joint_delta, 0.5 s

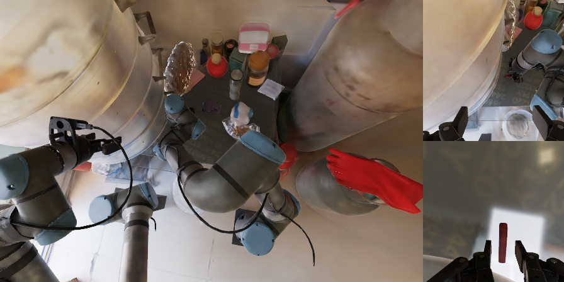R joints -36 -119 -106 -35 99 132, 438 140 542, -5 20 -98, -98 -22 0, 36. L joints -63 -35 -114 -95 78 24, 261 229 954, 50 0 -87, 0 -100 0, 88. Camera 157 -179 1573, 22 11 -97, 16 -98 -8

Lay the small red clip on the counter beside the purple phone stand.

R501497498506500501464
